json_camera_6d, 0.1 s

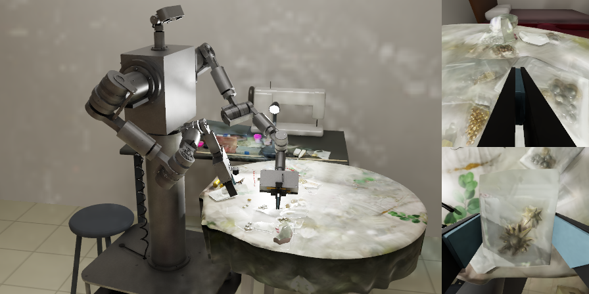R 45 162 1910, 38 87 32, 1 35 -94, 74. L 218 221 1864, -13 76 -64, -99 -5 13, 0. Camera 869, 0 -94 -34
{"right": {"position": [0.045, 0.162, 1.910], "rotation": [0.924, -0.361, -0.127, 0.006, 0.346, -0.938], "gripper": 0.074}, "left": {"position": [0.218, 0.221, 1.864], "rotation": [-0.069, -0.650, -0.757, -0.990, -0.050, 0.134], "gripper": 0.000}}

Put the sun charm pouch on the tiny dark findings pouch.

{"right": {"position": [0.034, 0.160, 1.926], "rotation": [0.922, -0.386, 0.004, 0.144, 0.334, -0.931], "gripper": 0.063}, "left": {"position": [0.218, 0.221, 1.864], "rotation": [-0.069, -0.650, -0.757, -0.990, -0.050, 0.134], "gripper": 0.000}}
